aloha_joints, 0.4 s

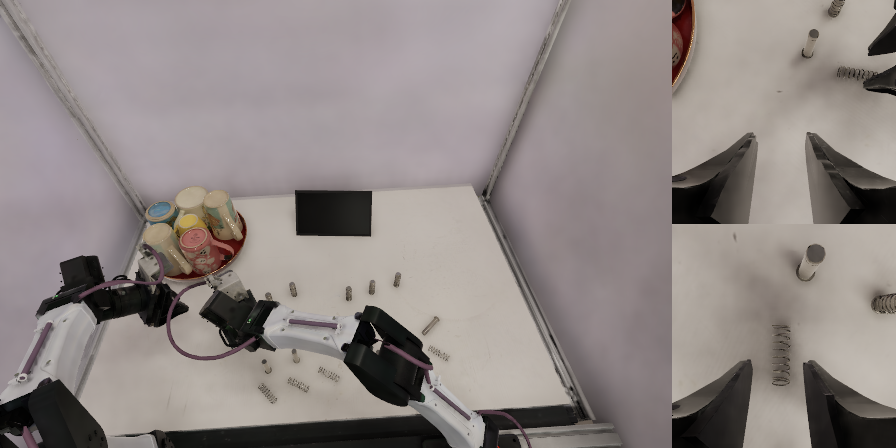R joints 64 131 105 -26 22 25, 290 180 54, 59 36 -73, 52 -85 0, 39. L joints 22 80 58 -40 52 55, 315 310 147, 53 -64 -56, -76 -65 3, 36. Camera -105 -46 859, 66 -1 -75, -5 -100 -3
[0.386, 1.390, 1.013, -0.694, 0.903, 0.958, 0.42, 1.117, 2.288, 1.839, -0.452, 0.385, 0.434, 0.45]

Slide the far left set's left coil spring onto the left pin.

[0.384, 1.395, 1.023, -0.698, 0.906, 0.962, 0.42, 1.118, 2.294, 1.844, -0.454, 0.404, 0.441, 0.44]
